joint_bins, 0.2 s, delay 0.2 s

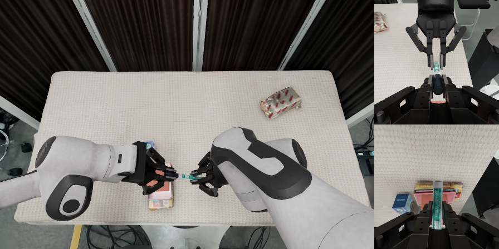R joints 15 -10 6 -162 74 139 -1, 317 -31 125, -3 65 -76, -100 -4 1, 15. L joints -76 -63 91 -170 39 155 14, 314 47 173, 1 -75 -67, -100 -3 2, 13. Camera 178 -8 872, 39 1 -92, 3 -100 0

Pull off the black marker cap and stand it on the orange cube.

128 128 127 128 128 128 128 0 136 120 123 130 129 116 126 0
